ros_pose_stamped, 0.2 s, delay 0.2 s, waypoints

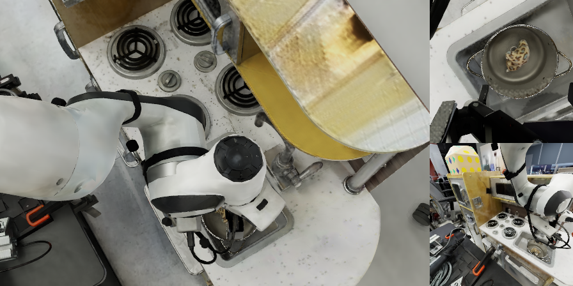R 619 -267 90, 0 0 -100, 45 89 0, 84. Camera 489 -432 1194, 14 25 -96, 87 -49 0
pose: {position: {x: 0.6188, y: -0.2666, z: 0.0903}, orientation: {x: -0.230, y: -0.973, z: 0.000, w: 0.001}}
gripper: {position: 0.0841}

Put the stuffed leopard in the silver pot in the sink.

finished: true
